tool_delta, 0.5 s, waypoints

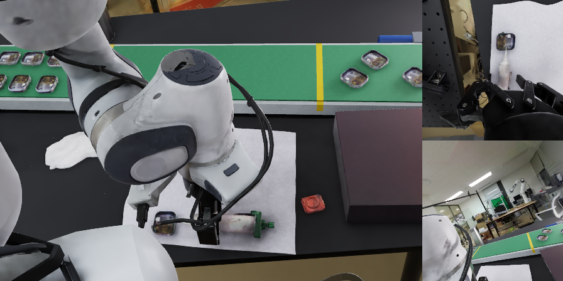R -70 725 437, -2 100 0, 12 0 99, 72. Camera 748, -8 76 64, 99 11 0

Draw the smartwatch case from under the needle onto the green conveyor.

R561499501500498501516
